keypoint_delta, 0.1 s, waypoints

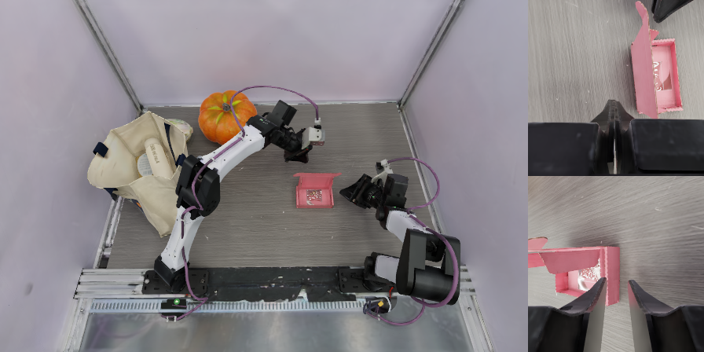R 271 905 453, -40 54 74, 79 61 -2, 23. L 127 816 534, 79 61 -7, -11 3 -99, 0. Camera 962, -2 87 50, 100 2 0

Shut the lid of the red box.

R500498501495499499502505499 L501526507496489462503491461
